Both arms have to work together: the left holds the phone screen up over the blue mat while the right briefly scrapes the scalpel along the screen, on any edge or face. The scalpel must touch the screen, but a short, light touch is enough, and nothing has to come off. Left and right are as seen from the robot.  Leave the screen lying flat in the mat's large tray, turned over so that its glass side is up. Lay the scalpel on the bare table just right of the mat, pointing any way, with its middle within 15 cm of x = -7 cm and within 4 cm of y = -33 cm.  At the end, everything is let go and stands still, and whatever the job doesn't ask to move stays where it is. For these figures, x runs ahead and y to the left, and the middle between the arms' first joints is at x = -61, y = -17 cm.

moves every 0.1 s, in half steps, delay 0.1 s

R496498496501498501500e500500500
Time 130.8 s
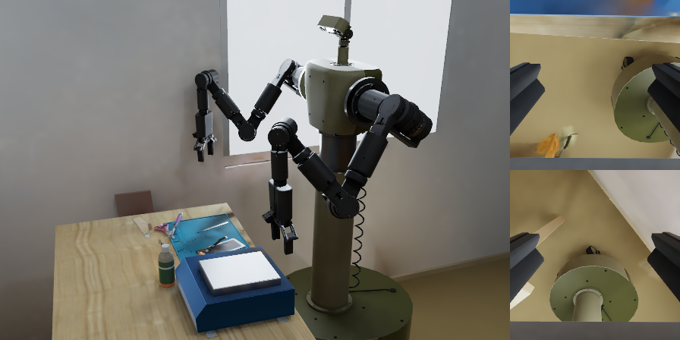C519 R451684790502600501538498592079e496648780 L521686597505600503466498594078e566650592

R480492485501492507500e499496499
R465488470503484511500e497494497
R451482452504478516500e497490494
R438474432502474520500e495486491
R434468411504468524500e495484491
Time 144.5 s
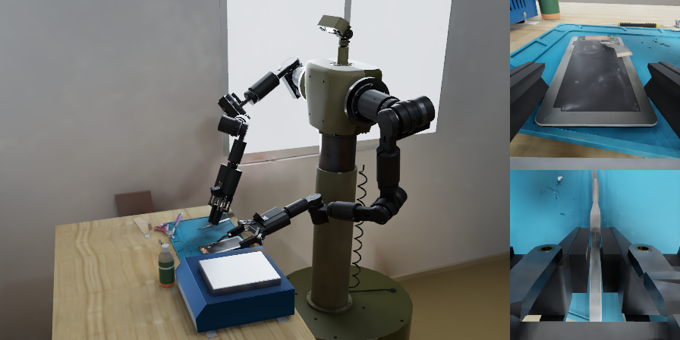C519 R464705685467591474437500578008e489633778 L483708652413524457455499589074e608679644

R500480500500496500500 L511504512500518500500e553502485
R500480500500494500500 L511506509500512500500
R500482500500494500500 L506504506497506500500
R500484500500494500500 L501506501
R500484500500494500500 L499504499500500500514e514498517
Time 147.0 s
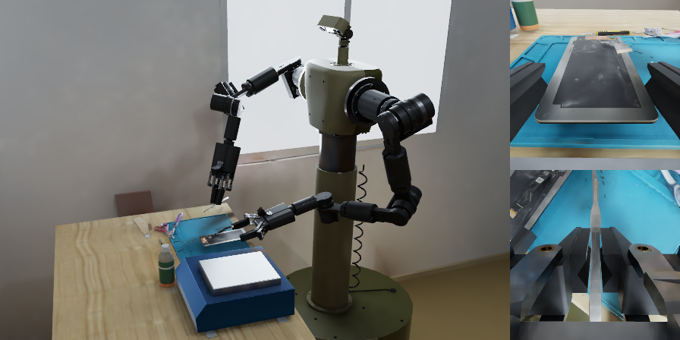C519 R467686681478592468419501558008e484622777 L484702655408524469468499595073e621679642

R500496489 L494480503e511498503
R500498492500498500500 L494482503500506500500e511498506
R502498490500496500500 L496482504499506501500
R502500490 L496484501499504501500
R500500492 L496486501500504500500
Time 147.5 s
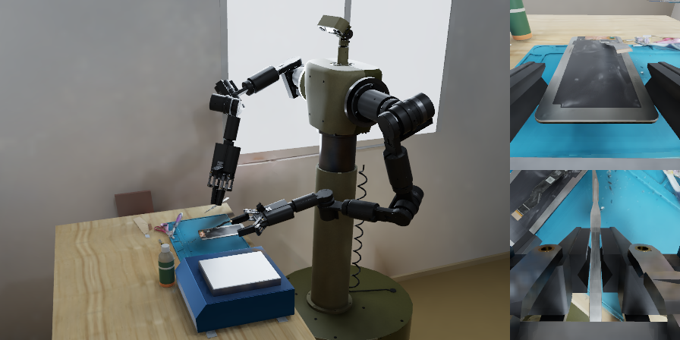C519 R468685679479592467417501555008e484620776 L482698656407523473472499596073e622679641

R502500493501498501500 L496486501
R502500493 L496486501499504501500
R502500493 L497488503
R503500494 L497490500497504500500
R501500496500498500500 L497488500
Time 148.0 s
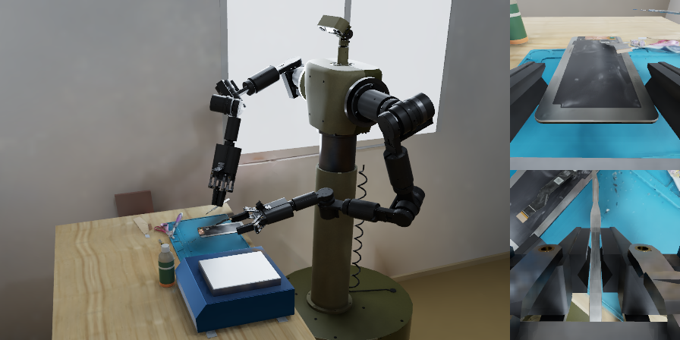C519 R469686677479592468416500555008e485620774 L481696657406523476476500597073e623679641

R499500496 L497488500e507498510
L499492501e508498511
R501500499 L500494500500502500500
R501500499 L499492499
R500502497 L497492500
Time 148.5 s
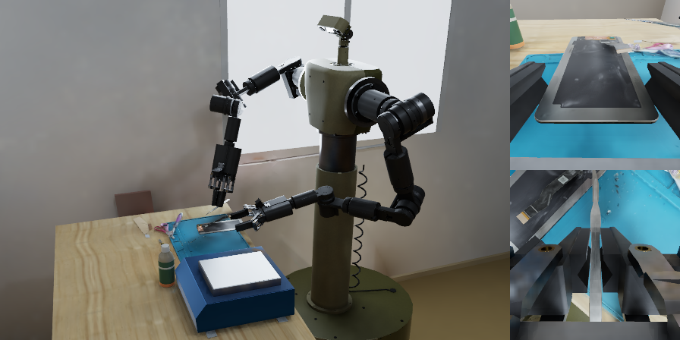C519 R469686676480592468416500554008e485620773 L481694657405523478477499597073e624679641

L497492500499502501500
R501500499 L497492500
R501500499500498500500 L500492500
L500492500
R500502500 L497492500500502500500
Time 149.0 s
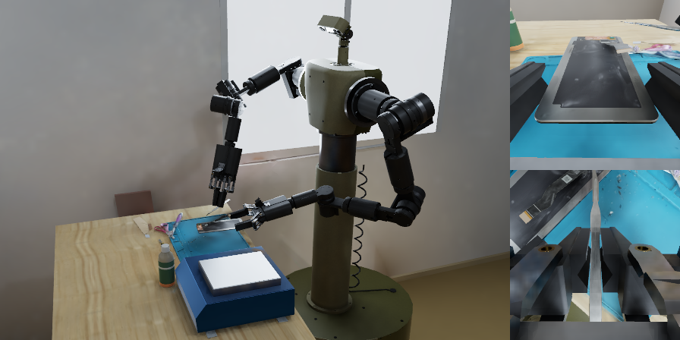C519 R469686676480592467415500553008e485619773 L481693657405523478478500597073e624679641

R500502500 L497492500
R501500499e496490501 L499492499
R501502499e496490501 L499492499499502501500
R500502500 L499492501
L499494501e505498509
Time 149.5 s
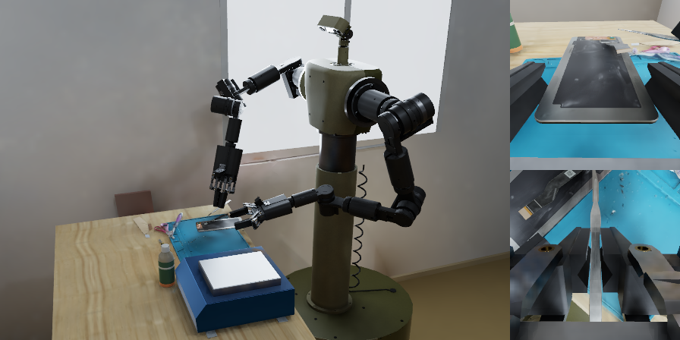C519 R470687676480592467415500553008e485619773 L480692657405523480479499598073e624679640

L499496499e507498510
L500496497
L500496500
hold
hold
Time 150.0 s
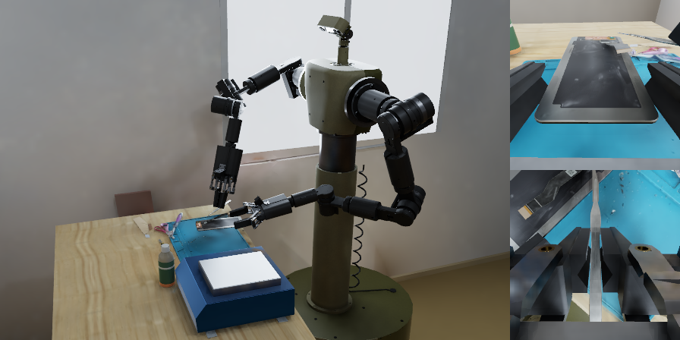C519 R470687675480592467415500553008e485619773 L480692658405522480480500598073e624679641

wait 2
R500506500
R500512503
R500512503
R500514503
R500512503
R504508501
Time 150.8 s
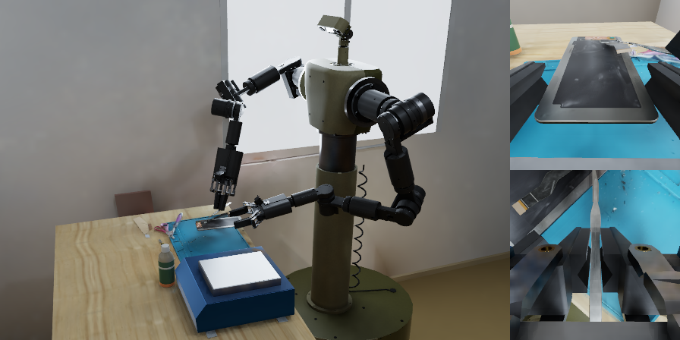C519 R470689676480592467415501553008e485620774 L480691658405522480480500598073e624679641

R508504503
R508502503
R507502502
R504502501
R504500501
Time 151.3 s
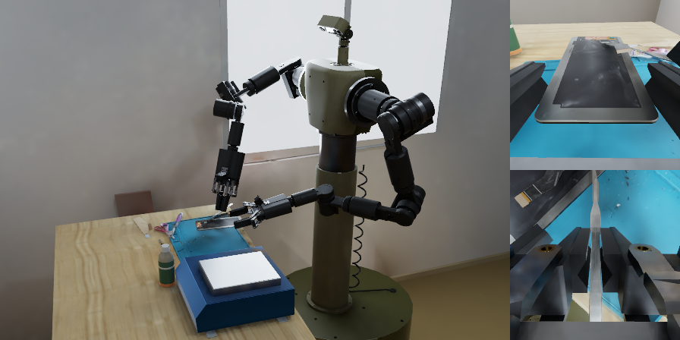C519 R472690676480592467415501553008e485621774 L480691658405522480480500598073e624679641

R507500502
R507500502
R504500501
R504500501
R504500501
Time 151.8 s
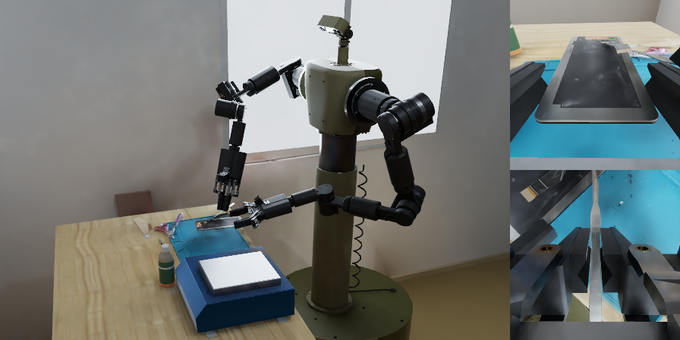C519 R474690676480592467415501553008e485621774 L480691658405522480480500598073e624679641

R504500501
R504500501
R504500501
R504500501
R504500501
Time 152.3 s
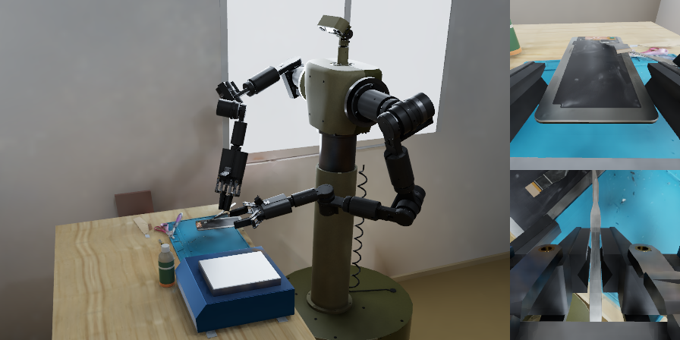C519 R475690677480592467415501553008e485621774 L480691658405522480480500598073e624679641

R504500501
hold
R503500500
hold
hold
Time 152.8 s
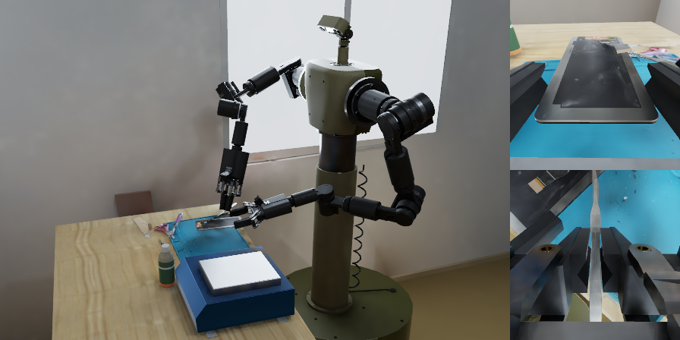C519 R476690677480592467415501553008e485622774 L480691658405522480480500598073e624679641

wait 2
R501504501
R500506500
R500504500
R503502500
R506502500
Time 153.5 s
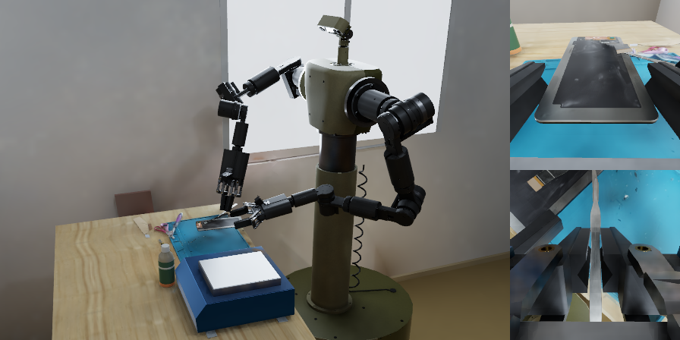C519 R476691677480592467415501553008e485622775 L480692658405523480480500598073e624679641

R504502501
R504500501
R506500500
R504502501
R504502501
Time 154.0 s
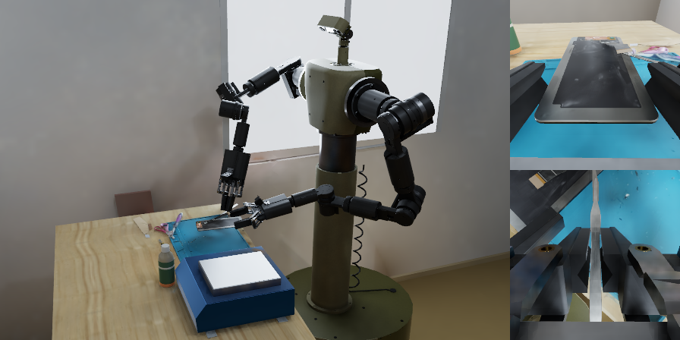C519 R477691677479592467415500553008e486622775 L480692658405523480480500598073e624679641

R506500500
R506500500
R506500500
R504500501
R504500501
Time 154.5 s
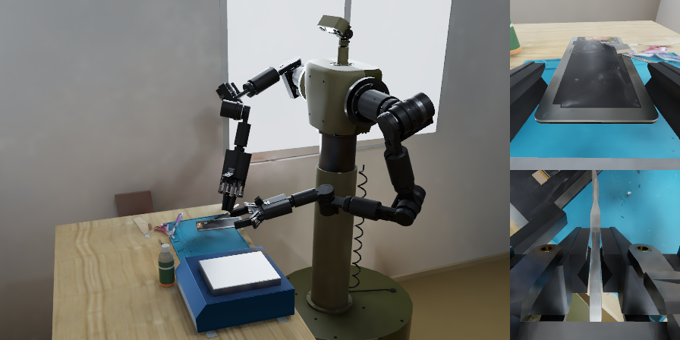C519 R478691677479592467415500553008e486623775 L480692658405523480480500598073e624679641

hold
hold
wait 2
R500492503
R500484503
R497486511
